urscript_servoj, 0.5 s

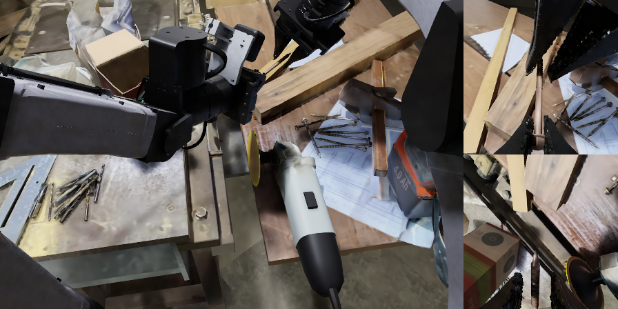R joints 19 131 134 -76 -21 54, 457 -4 177, 14 43 -89, -50 -75 -44, 23. L joints -20 88 41 28 13 4, 404 37 172, 78 -53 -33, -56 -83 1, 10. Camera -83 0 567, 63 12 -77, 11 -99 -6
servoj([0.3322, 2.2949, 2.3474, -1.3203, -0.3623, 0.9480]) # right
rq_move(193) # right
servoj([-0.3546, 1.5322, 0.7096, 0.4865, 0.2184, 0.0738]) # left
rq_move(227) # left

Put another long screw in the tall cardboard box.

servoj([0.3023, 2.2928, 2.3794, -1.3649, -0.3107, 0.7530]) # right
rq_move(194) # right
servoj([-0.2538, 1.4492, 1.0101, -0.4021, 0.2403, 0.2281]) # left
rq_move(255) # left
